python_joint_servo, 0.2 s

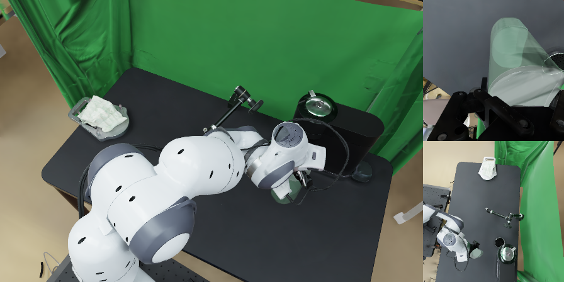R joints -8 8 -15 -131 2 158 5, 560 -244 227, 29 -16 -94, 50 87 1, 77. Camera -11 -251 1203, 47 27 -84, 50 -87 0
arm.servo_j([-0.140, 0.135, -0.267, -2.284, 0.036, 2.757, 0.084])
arm.gripper.move(0.077)

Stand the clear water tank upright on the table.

arm.servo_j([-0.188, 0.271, -0.254, -2.162, 0.114, 2.741, 0.001])
arm.gripper.move(0.050)
